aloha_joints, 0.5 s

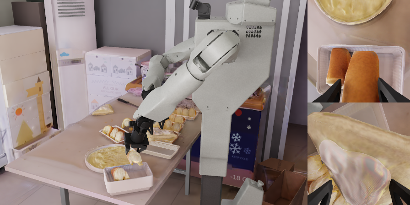R joints -62 -16 97 103 14 -41 82, 325 128 131, -19 -3 -98, 66 74 -15, 75. L joints -6 106 -38 -114 42 9 20, 394 470 176, 31 -27 -91, -90 -41 -19, 48. Camera 124 1788 903, 12 -93 -34, -99 -13 0
[-0.108, 1.844, -0.661, -1.986, 0.737, 0.154, 0.350, 0.54, -1.084, -0.282, 1.699, 1.790, 0.248, -0.711, 1.434, 0.83]

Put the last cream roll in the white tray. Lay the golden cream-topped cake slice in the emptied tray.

[-0.110, 1.842, -0.661, -1.984, 0.735, 0.154, 0.350, 0.52, -1.036, -0.276, 1.686, 1.770, 0.296, -0.691, 1.439, 0.80]
